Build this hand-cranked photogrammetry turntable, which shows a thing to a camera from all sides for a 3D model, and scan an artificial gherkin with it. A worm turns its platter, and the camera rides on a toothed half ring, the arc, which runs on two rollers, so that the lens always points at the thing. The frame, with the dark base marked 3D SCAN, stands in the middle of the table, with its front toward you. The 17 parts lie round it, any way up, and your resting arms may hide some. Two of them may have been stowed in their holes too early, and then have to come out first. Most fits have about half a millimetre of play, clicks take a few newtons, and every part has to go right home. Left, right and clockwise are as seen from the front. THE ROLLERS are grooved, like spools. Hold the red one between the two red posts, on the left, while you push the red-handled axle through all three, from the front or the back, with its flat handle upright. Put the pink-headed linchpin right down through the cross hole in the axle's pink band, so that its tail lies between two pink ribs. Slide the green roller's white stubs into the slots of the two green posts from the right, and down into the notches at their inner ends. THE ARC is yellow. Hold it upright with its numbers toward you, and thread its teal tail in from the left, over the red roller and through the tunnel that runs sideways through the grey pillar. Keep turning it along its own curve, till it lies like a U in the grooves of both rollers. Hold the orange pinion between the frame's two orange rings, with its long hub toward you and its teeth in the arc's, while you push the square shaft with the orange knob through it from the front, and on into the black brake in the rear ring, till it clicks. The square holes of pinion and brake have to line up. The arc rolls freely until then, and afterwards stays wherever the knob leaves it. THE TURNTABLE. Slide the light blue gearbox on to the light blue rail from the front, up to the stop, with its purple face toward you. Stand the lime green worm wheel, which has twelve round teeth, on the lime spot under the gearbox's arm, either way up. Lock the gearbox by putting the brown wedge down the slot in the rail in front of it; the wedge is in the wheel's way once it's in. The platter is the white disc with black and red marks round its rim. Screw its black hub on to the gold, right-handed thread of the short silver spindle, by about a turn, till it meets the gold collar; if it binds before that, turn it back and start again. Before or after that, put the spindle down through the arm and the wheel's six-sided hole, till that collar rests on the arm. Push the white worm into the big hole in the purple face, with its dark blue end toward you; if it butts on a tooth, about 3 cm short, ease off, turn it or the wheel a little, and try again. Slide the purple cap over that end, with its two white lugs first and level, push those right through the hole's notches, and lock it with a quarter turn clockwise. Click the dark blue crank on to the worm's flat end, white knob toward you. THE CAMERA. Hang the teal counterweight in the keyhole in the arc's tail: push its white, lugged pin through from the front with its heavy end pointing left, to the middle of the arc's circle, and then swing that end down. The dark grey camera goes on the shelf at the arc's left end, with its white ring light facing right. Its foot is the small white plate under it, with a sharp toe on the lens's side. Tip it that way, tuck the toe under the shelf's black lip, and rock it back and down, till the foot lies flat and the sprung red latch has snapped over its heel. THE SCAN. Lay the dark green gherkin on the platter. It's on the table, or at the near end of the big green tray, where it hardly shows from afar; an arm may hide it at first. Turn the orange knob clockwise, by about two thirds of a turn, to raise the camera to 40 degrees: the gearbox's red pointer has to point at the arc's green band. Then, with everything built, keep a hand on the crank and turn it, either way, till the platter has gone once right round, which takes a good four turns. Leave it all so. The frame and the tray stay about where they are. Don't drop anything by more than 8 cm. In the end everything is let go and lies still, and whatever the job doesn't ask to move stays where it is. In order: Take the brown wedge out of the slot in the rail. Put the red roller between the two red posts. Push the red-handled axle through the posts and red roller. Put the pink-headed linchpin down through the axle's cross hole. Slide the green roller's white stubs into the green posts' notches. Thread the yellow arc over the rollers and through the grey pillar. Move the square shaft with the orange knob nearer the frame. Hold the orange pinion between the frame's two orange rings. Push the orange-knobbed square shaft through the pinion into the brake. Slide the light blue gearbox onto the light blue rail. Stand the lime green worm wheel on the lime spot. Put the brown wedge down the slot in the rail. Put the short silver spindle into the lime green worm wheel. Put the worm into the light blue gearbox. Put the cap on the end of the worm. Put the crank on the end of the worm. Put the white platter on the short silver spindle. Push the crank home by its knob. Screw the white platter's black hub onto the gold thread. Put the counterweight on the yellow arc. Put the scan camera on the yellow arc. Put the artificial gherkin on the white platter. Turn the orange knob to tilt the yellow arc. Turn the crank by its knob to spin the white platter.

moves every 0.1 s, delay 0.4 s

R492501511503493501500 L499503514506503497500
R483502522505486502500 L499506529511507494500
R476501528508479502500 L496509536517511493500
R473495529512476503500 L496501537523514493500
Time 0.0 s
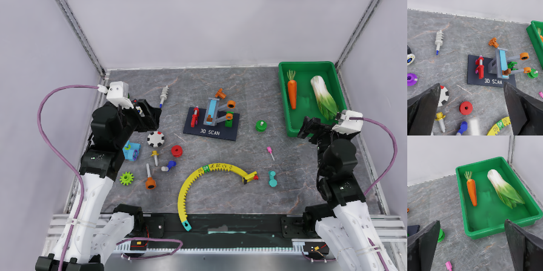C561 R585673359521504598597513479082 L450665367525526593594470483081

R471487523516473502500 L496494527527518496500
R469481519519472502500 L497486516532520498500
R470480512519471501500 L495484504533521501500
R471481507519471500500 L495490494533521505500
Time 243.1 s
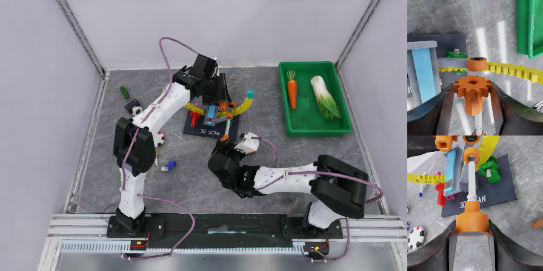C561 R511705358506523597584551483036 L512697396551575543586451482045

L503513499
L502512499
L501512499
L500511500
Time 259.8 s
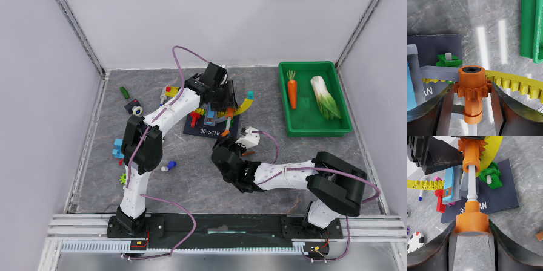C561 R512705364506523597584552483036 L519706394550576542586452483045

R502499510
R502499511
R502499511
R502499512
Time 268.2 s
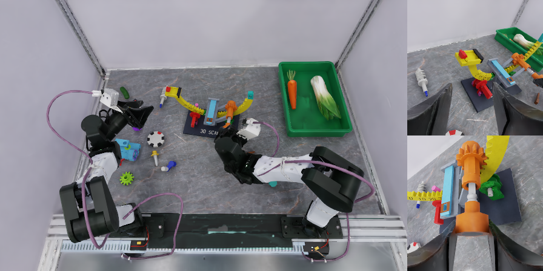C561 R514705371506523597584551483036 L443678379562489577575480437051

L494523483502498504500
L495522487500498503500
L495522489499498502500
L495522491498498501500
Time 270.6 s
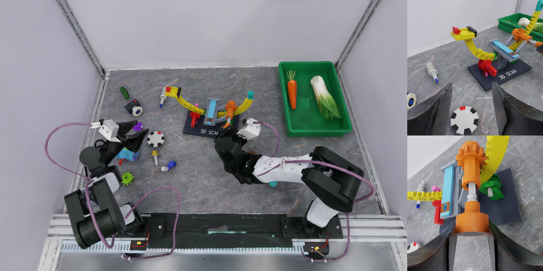C561 R514705371506523597584551483036 L440687366564486575576499435051

hold
hold
R500500502
R501500505500499500500
R501500506
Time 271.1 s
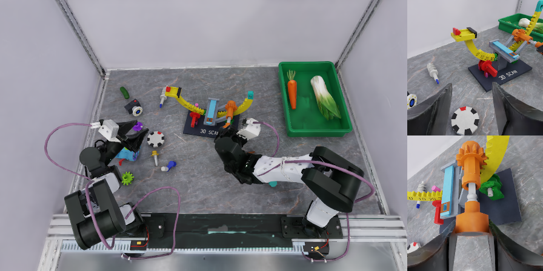C561 R514705371506523597584551483036 L440686366564486575576499435051

R501499508
R502499509501500500500
R502499510
R503499511
R503499512
R503499513
R503499513
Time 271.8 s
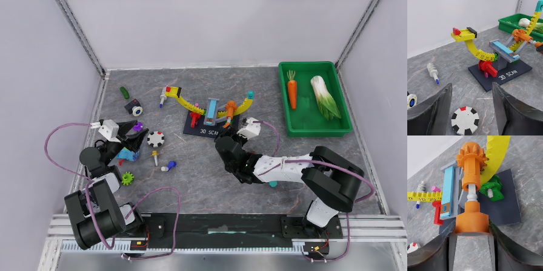C561 R514705372505523597584551483036 L440686366564486575576499435051

R504499514
R504499514
R504499515502502501500
R504498515502503501500
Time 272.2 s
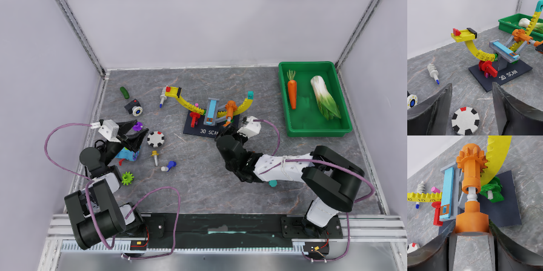C561 R514705373505524597585551484036 L440686366564486575576500435051

R505498515502503501500
R505498515501503500500
R505498516501503500500
R506498517501504500500
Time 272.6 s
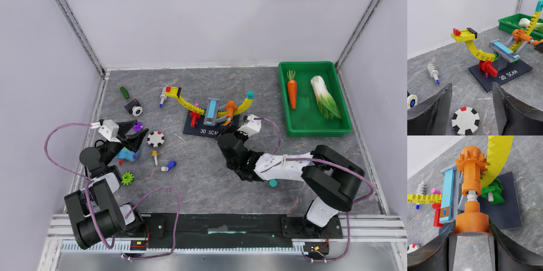C561 R515705374504524597584551484036 L440686366564486575576500435051

R505497516502504500500
R505497516502504500500
R505497516502504500500
R506498515501504500500
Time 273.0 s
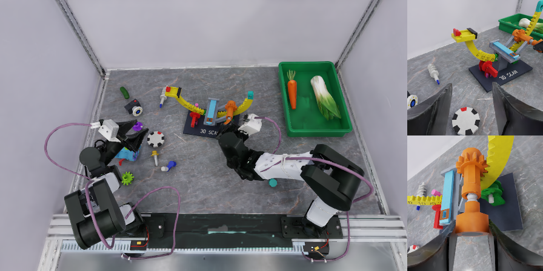C561 R515705375504524597584552484036 L440686366564486575576500435051

R506498514501504499500
R506498513501504499500
R505498512501504499500
R505498512501503499500
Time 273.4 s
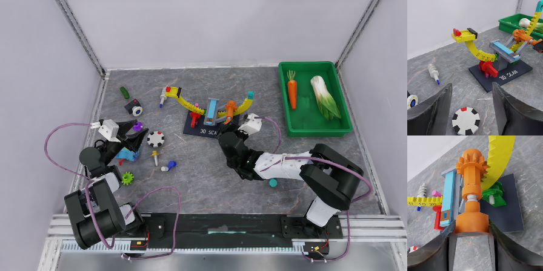C561 R515705376504523597584552484036 L440686366564486575576500435051

R505498507
R504498505
R500500500500500500500
hold
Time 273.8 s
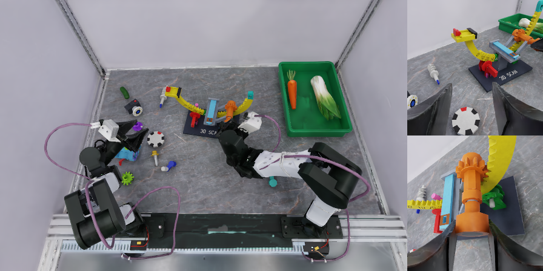C561 R515705378505523597584552484036 L440686366564486575576500435051

hold
hold
R502499502500501500500
R504498504501502501500
R506497506501503501500
R508496508502504501500
R509495510502505501500
R511494512502506502500
R511494512502506502500
R511494512502506502500
R510494511502506502500
R510494511502506502500
R510494511502506502500
R510494511502506502500
R510494511502506502500
R511494511502506502500
R508495509502505501500
R506496507501504501500
R504497505501503501500
R503498503501502500500
R501500501500500500500
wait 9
R501500501500501500520
R501500501500501500520
R500500501500500500516
R491502495499496500500
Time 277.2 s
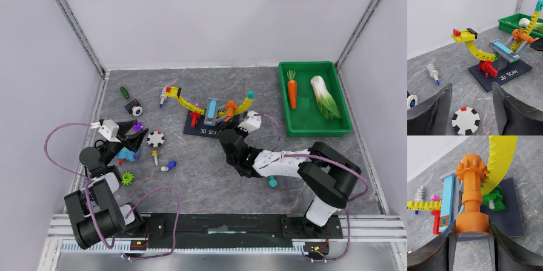C561 R515705378505523597585551484036 L440686366564486575576500435051

R489503494499495500500
R490503494499495500500
R491503495499496500500
R492503496499496500500
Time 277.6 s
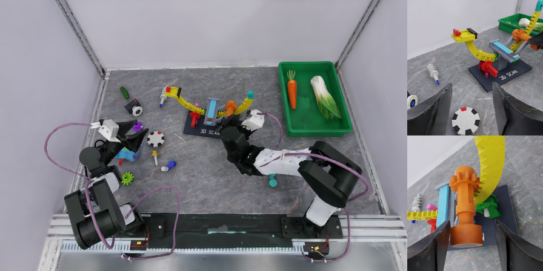C561 R518704380510522597584551480055 L440686366564486575576500435051

R493503496499497500500
R496503498
R499503499
R500503500
hold
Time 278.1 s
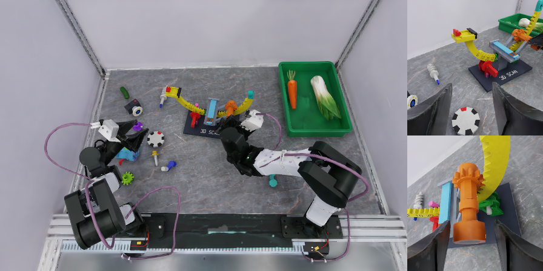C561 R517704379508522597584551482055 L440686366564486575576500435051

hold
hold
hold
hold
